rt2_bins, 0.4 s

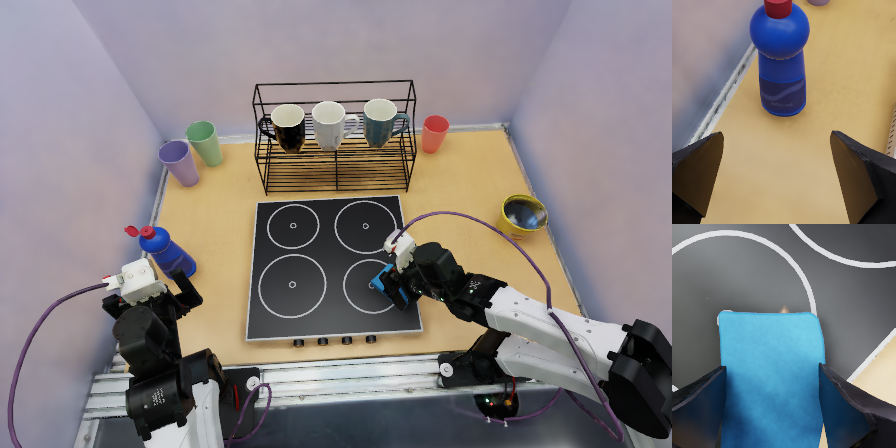R 197 -123 70, 55 51 -66, 67 -74 0, 66. L 166 371 202, 90 37 -23, 38 -93 1, 84. Camera -129 27 879, 52 -2 -85, -7 -100 -2

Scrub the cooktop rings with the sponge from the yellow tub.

0 151 149 136 133 122 129 182 128 128 128 128 128 128 0
